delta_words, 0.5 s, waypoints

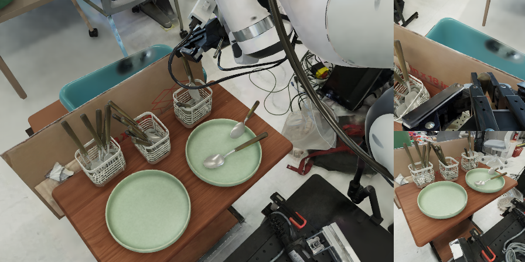R -40 579 622, -72 64 25, 33 0 94, 15. Camera 822, 0 84 55, 100 0 0

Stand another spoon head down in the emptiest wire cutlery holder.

R right 2 down 31 away 1 tipaway 0 close 15
